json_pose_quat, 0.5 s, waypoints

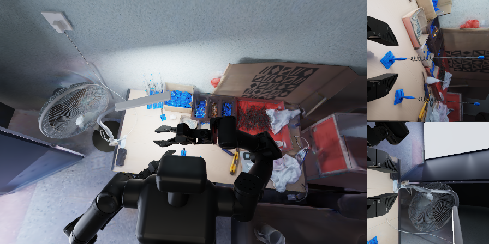R 259 126 303, 3 89 -45, 100 -3 -1, 45. L 208 25 55, 60 -72 -34, -77 -64 0, 60. Camera 37 -10 1157, 34 1 -94, 6 -100 1
{"right": {"position": [0.259, 0.126, 0.303], "rotation": [0.367, -0.614, -0.590, -0.374], "gripper": 0.045}, "left": {"position": [0.208, 0.025, 0.055], "rotation": [0.243, 0.742, -0.349, 0.519], "gripper": 0.060}}

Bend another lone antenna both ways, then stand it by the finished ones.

{"right": {"position": [0.260, 0.126, 0.303], "rotation": [0.367, -0.614, -0.591, -0.373]}, "left": {"position": [0.237, -0.007, 0.042], "rotation": [0.243, 0.741, -0.349, 0.520], "gripper": 0.033}}
